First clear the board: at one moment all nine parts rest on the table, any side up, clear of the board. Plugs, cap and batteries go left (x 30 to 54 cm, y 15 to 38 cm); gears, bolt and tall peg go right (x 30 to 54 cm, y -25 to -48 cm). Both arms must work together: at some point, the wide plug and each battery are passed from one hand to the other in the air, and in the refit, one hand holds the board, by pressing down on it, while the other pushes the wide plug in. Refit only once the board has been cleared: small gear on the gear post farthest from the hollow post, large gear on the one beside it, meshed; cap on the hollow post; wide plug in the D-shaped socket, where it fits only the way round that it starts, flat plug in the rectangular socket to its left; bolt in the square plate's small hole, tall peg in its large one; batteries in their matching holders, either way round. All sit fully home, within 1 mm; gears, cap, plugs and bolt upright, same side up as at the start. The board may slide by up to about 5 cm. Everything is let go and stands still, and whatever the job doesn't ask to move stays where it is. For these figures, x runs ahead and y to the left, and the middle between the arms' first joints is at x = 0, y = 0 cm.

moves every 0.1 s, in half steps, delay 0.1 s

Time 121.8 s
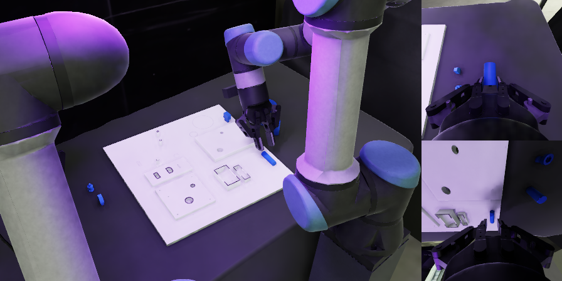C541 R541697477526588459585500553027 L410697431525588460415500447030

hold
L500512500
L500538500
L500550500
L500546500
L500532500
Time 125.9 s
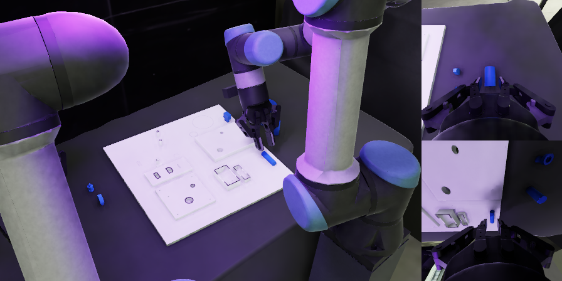C541 R541697477526588459585500553027 L411697430526588459415500447043

L496472505
L496480505502500501493
L498486506
L499488504
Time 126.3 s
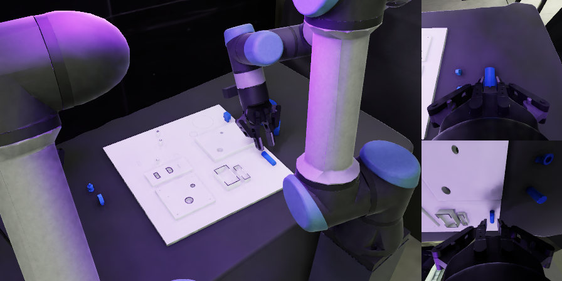C541 R541697477526588459585500553027 L411695430526588459415500447026

L499490504
L497490503
L497494503
L499496502
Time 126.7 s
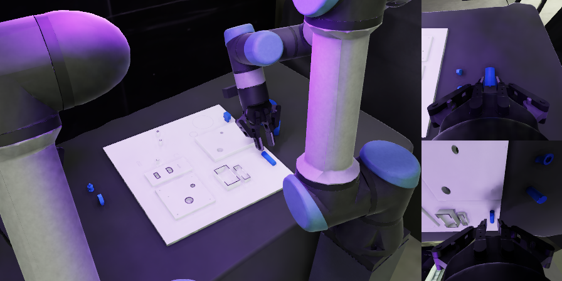C541 R541697477526588459585500553027 L411694430525588460415500447026

hold
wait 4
R500514500
R500540503
R500554503
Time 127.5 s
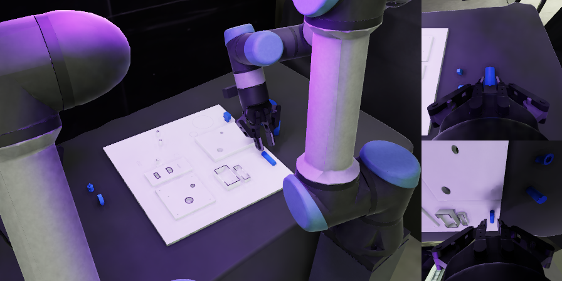C541 R541697477526588459585500553027 L410693431525588460415500447026

R500548503
R502536501
R502522501
R502512501
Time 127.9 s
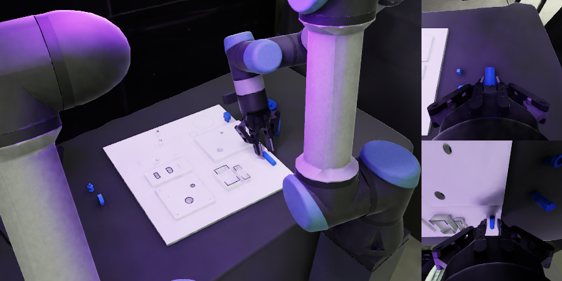C541 R541702477526588459585500553027 L410693431525588460415500447026

R500508500
R500504500
hold
hold
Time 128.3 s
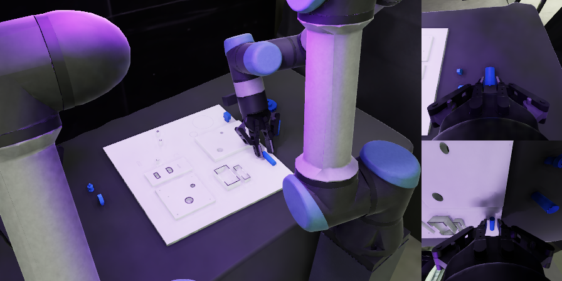C541 R541703477526588459585500553027 L410693431525588460415500447026

hold
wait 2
R500500500502500501473
R500500500502500501473
R500500500502500501473
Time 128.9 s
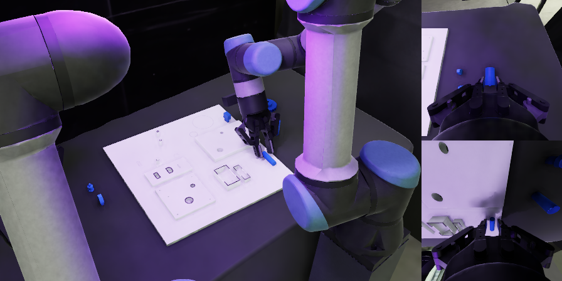C541 R541704477526588459585500553027 L410693431525588460415500447026

hold
R500498500500500500485
R500498500500500500487
R500498500500500500487
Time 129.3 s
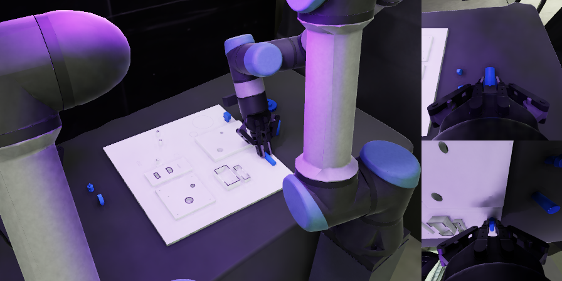C541 R541703477526588460585500553013 L410693431525588460415500447026

R500498500500500500487
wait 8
R500490503
R499482502
R499472502
R499466502
R499462502
R500460500
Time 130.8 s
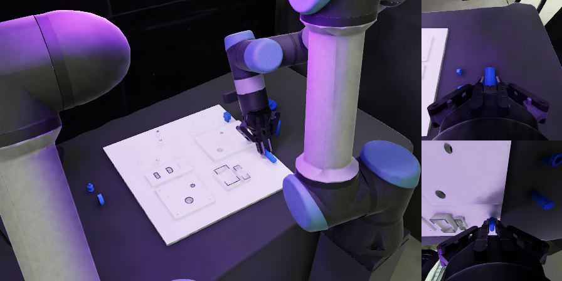C541 R541700477526588460585500553013 L410693431525588460415500447026

R500460500
R500460500
R500460500
R499458502
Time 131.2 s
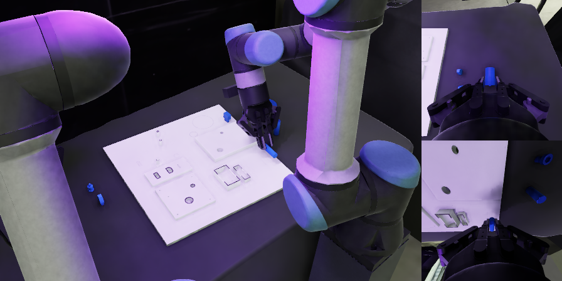C541 R541695477526588460585500553013 L410693431525588460415500447026

R499458502
R499458502
R499468502
R500478500
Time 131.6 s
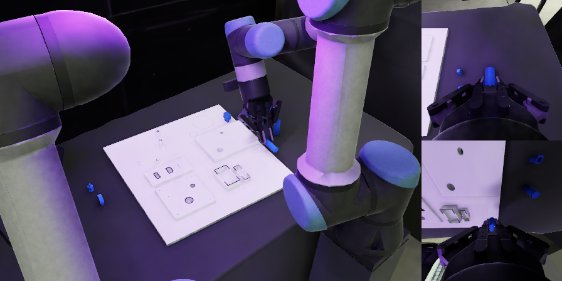C541 R541690477526588460585500553013 L410693431525588460415500447026

R500488500
R500494500
hold
hold
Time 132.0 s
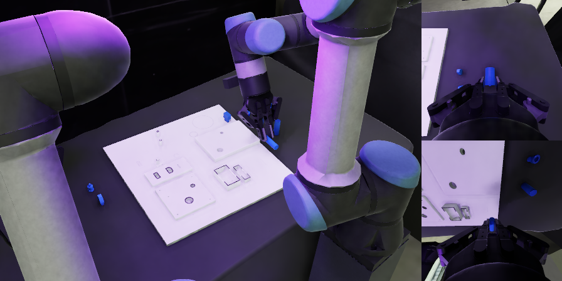C541 R541689477526588460585500553013 L410693431525588460415500447026

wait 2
R499500502
R492502504503504500490
R485504506506510499490
R474508510508516499490
R461510512511524499490
R450514516515532497490
R438516519518538497490
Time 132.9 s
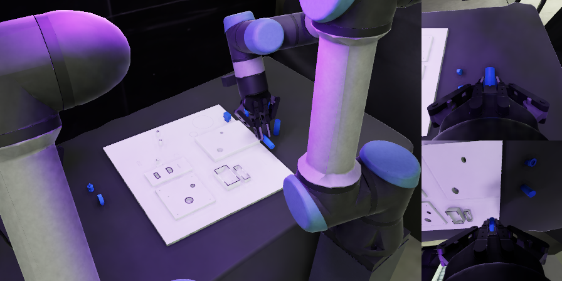C541 R537689478523589461588497547013 L410693431525588460415500447026

R428518521520544498490
R417520522521550499490
R406520523523556501490
R397520524524562502490
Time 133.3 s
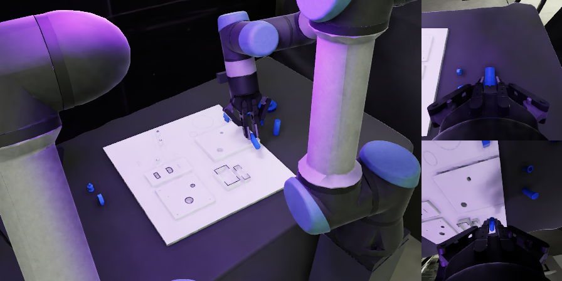C541 R529691481517592466596493529013 L410693431525588460415500447026

R388518522523566503490
R383518520522570505490
R375516516521572507490
R369514514516574508490
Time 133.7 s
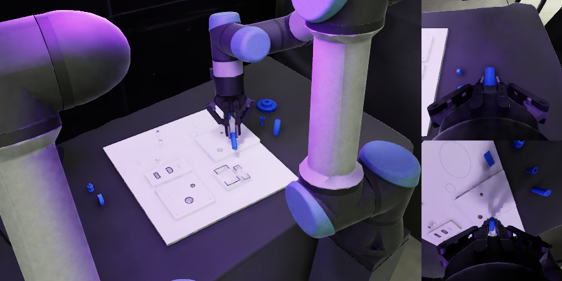C541 R515693484507596472600493500013 L410693431525588460415500447026

R365510510514576511490
R363508506510578513490
R361504502507578514490
R360502496503576515490
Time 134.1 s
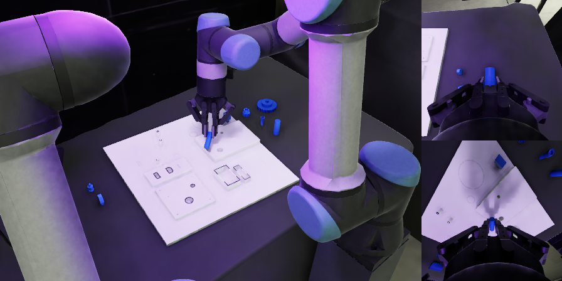C541 R499694485494597478595499469013 L410693431525588460415500447026

R361498492499576517490
R362496488496574517490
R366494483493572518490
R370492478489568517490
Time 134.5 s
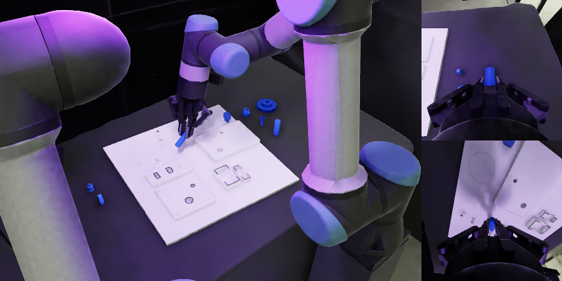C541 R483693485481596482580505441013 L410693431525588460415500447026

R377490474486564517490
R384488471483560517490
R392488468483556517490
R400488467482550516490
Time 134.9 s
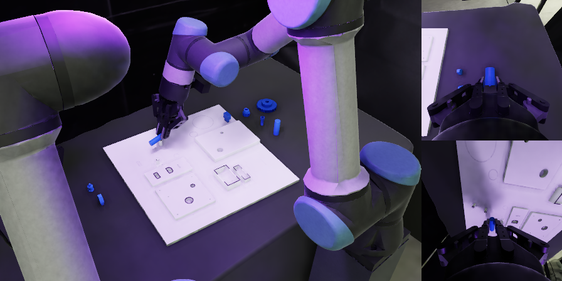C541 R470692482471594483564506423013 L410693431525588460415500447026

R410488467482546516490
R420488468483540514490
R430490471483534512490
R442492476485528509490
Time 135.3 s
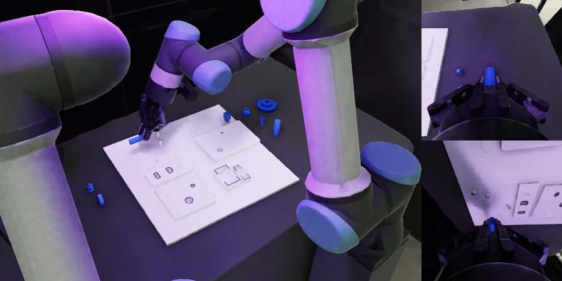C541 R458690478460590484545504411013 L410693431525588460415500447026

R455494479488522508490
R467498483491516505490
R479500488495510503490
R488502493496504502490
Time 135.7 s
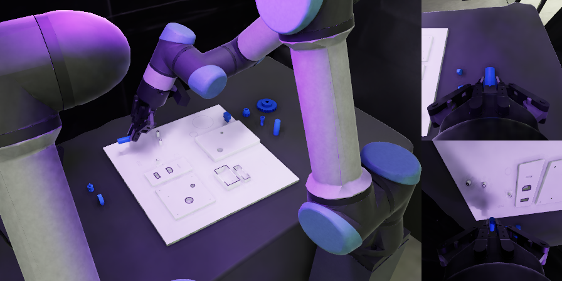C541 R453689476456588483537501407013 L410693431525588460415500447026

R494502495
R495504496
R497504497
R500504497
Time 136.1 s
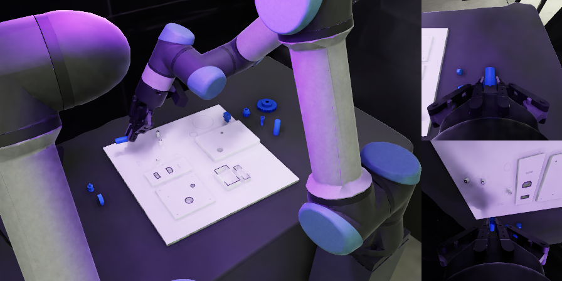C541 R452689476455588483536500407013 L410693431525588460415500447026

R500504497
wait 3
L500500503
L504502508502494501500
L509504518503484505500
L516506531505472507500
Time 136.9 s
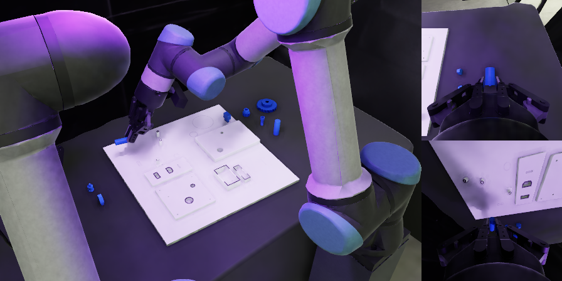C541 R452689475455588482536500407013 L411693431525588461416500446026

L524508543507460511500
L531508554508450512500
L539508563508440512500
L544506570508430512500
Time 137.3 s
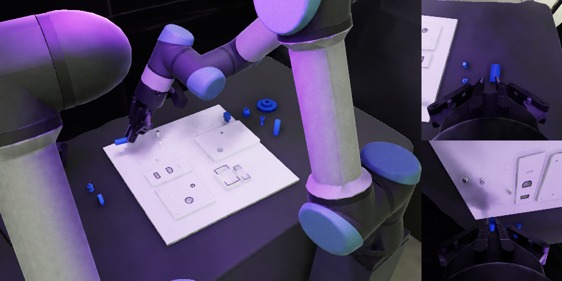C541 R452689475455588482536500407013 L413694436527590466425498434026

L549504579510424510500
L553500583509418508500
L557496588509414505500
L558492590509412502500
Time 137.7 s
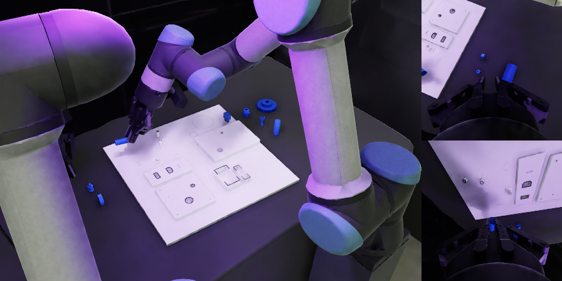C541 R452689475456588482536499407013 L419695446532593481452498412026

L561488589507412498500
L561484586505412494500
L562480582503416490500
L560476578503420487500
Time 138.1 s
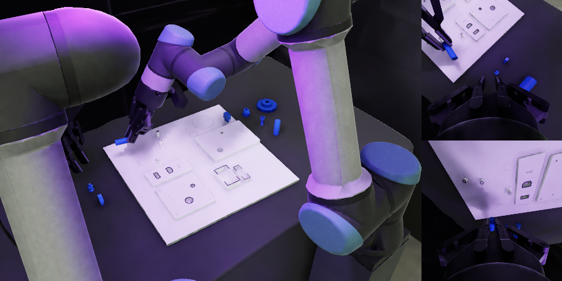C541 R452689475456588482536500407013 L426694457537593496487501401026

L558474571501426486500
L553474564501432483500
L549474556501440483500
L543476546500450484500
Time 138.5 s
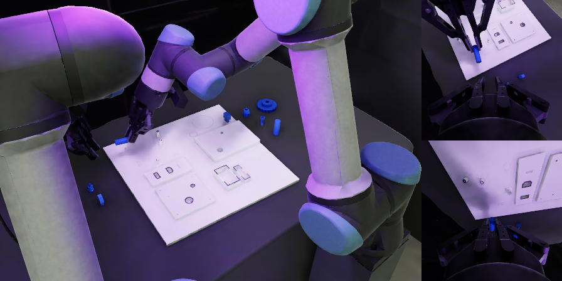C541 R452689475455588482536500407013 L432691466542590509518502402026

L535480536500460487500
L527484524500472490500
L519490515499482494500
L511492509501490496500
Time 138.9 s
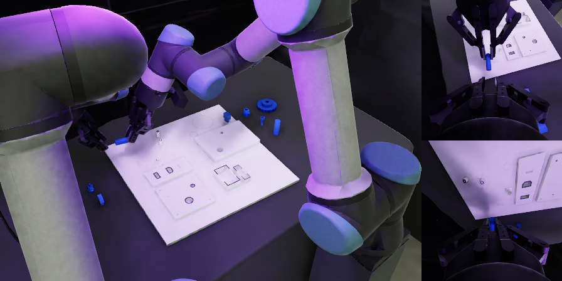C541 R452689475455588482536500407013 L436689470544588516533500406026

L507496504500494497500
L504496501
hold
hold
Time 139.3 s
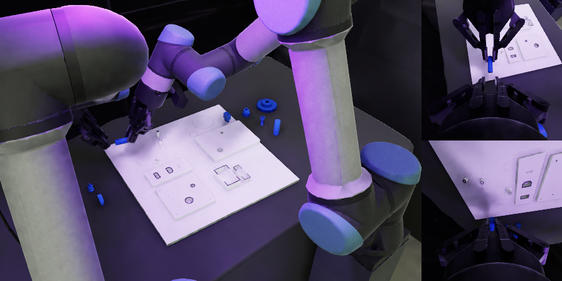C541 R452689475455588482536500407013 L437688470545588517535500407026

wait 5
L515504507
L544508518
L561510524
L553508520
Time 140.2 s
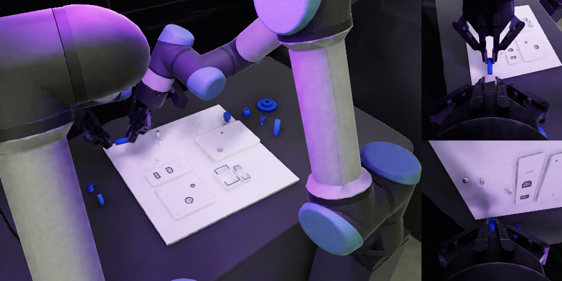C541 R452689475455588482536500407013 L440689471545588517536500407026

L540506515
L522502508
L512502505
L506500502
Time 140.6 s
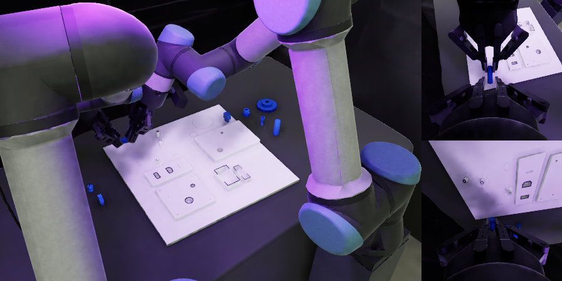C541 R452689475455588482536500407013 L444689473545588517536500407026

hold
hold
hold
hold
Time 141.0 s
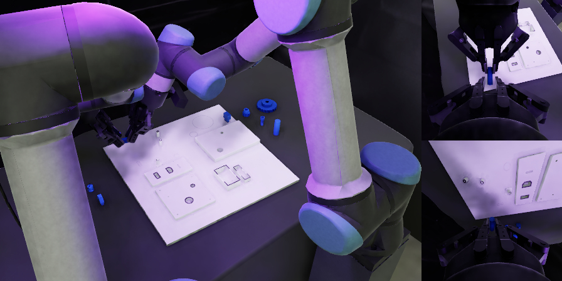C541 R452689475455588482536500407013 L445689473545588517536500407026

L498500499500500500473
L498500499500500500473
L498500499500500500473
hold
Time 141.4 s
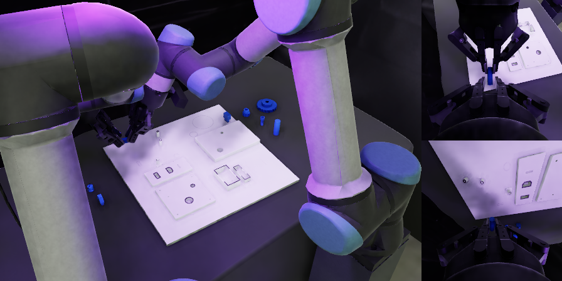C541 R452689475455588482536500407013 L445689473545588517536500407016

L498500499500500500484
L498500499500500500487
L498502499500500500487
L498502499500500500487
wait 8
R500500500500500500514
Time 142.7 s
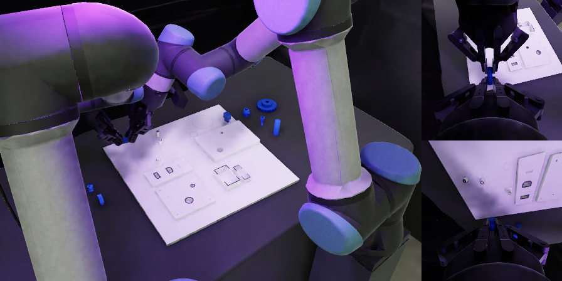C541 R452689475455588482536500407013 L445689473545588517536500407013

R500500500500500500513
R500500500500500500513
R500500500500500500513
R500500500500500500509
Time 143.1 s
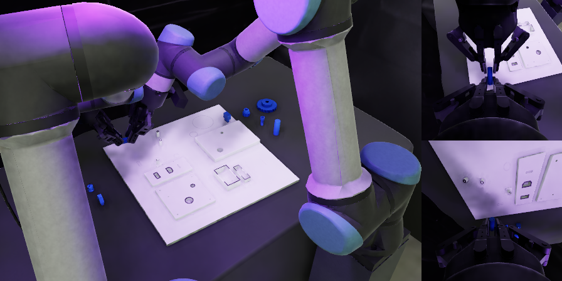C541 R452689475455588482536500407026 L445689473545588517536500407013

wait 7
R503492503
R507482504
R513474506
R515468507
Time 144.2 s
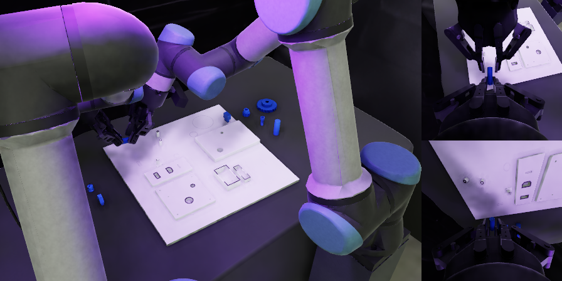C541 R452688476456588482536500407027 L445689473545588517536500407013

R513474506
R510482503
R506490502
R504494501
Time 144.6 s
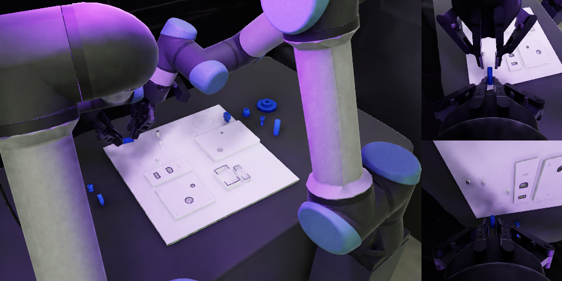C541 R454685476455588482536500407027 L445690473545588517536500407013

hold
hold
hold
hold
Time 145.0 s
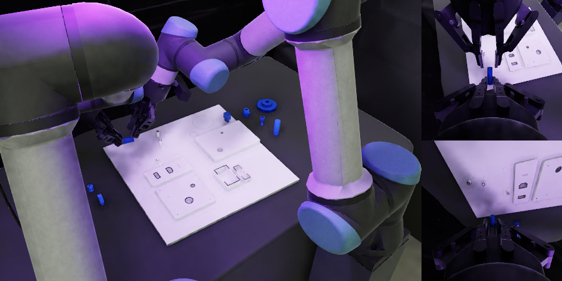C541 R454685476455588482536500407027 L445689473545588517536500407013

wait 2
R506504505500506497500
R527510527499518494500
R559518557497540487500
R597526590497562482500
R636532618495586475500
R674538635494606472500
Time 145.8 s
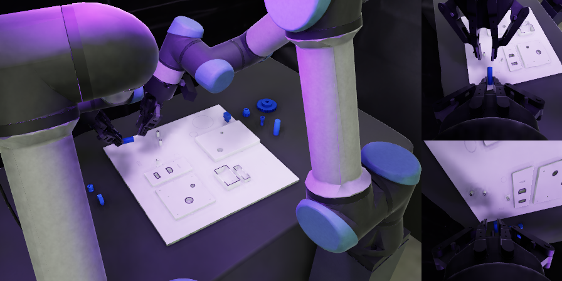C541 R462687484458590489519497402027 L445689473545588517536500407013

R703540644493622471500
R725540642494632472500
R678530605497604479500
R681526595498604480500
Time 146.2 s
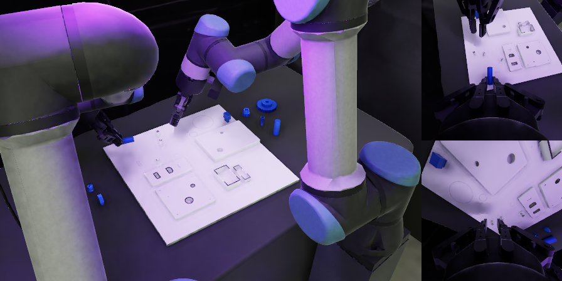C541 R486692501468595505469494405027 L445689473545588517536500407013

R678522579500600484500
R677520571500598484500
R663516560502590488500
R631512543502572491500
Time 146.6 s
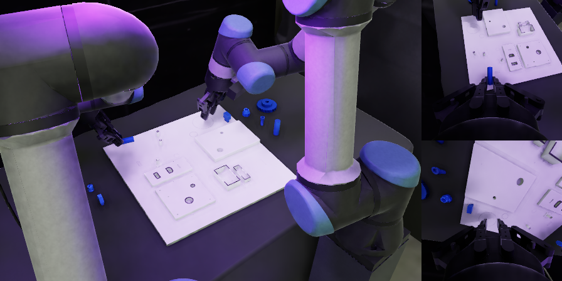C541 R507695510479597515434497425027 L445689473545588517536500407013

R586508527502548494500
R551504516501528496500
R526502509501514498500
R513500506501508498500
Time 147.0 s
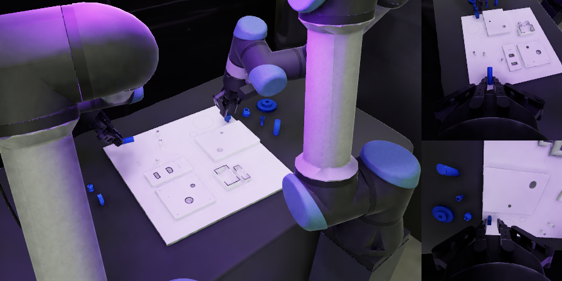C541 R517696513485597519420499439027 L445689473545588517536500407013

R505498504
R503498503
hold
hold
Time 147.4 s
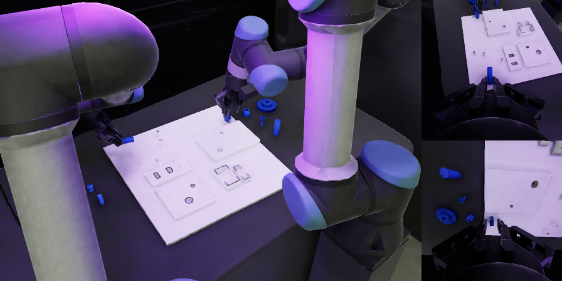C541 R518696513485597520419500441027 L445689473545588517536500407013

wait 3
L500490500
L500484500
L500476500
L500468500
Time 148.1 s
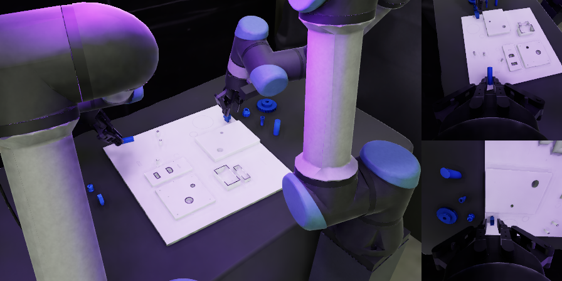C541 R518696513486597520419500441027 L445689473545588517536500407013

L500464500
L500462500
L500462500
L500462500
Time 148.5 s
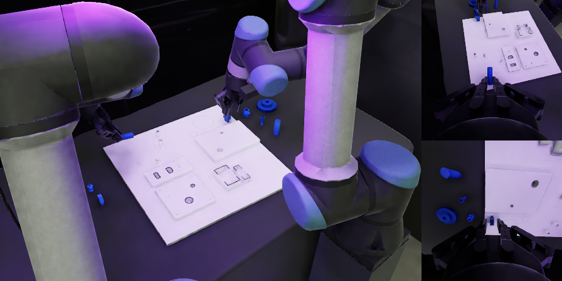C541 R518696513485597520419500441027 L445685473545588517536500407013

L500470500
L500478500
L500484500
L500490500
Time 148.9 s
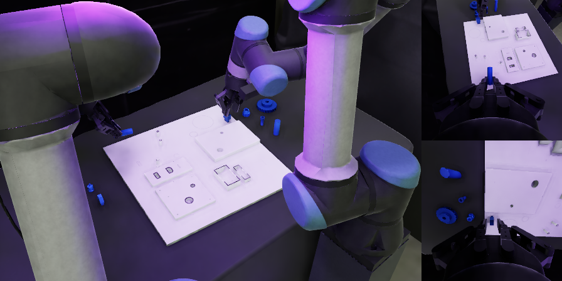C541 R518696513485597520419500441027 L445682473545588517536500407013

L500492500
L500496500
hold
hold
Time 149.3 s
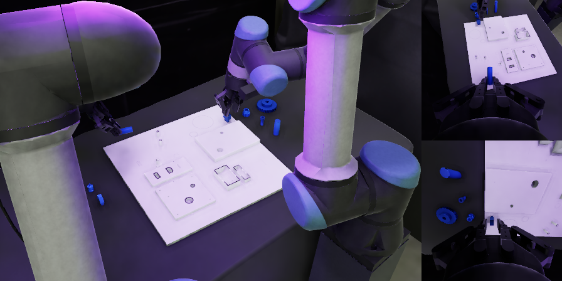C541 R518696513485597520419500441027 L445681473545588517536500407013

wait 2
L498504499
L492506494500504503490
L483510489499510504490
L471514479501518508490
L460518470500526510490
L448524460500534513490
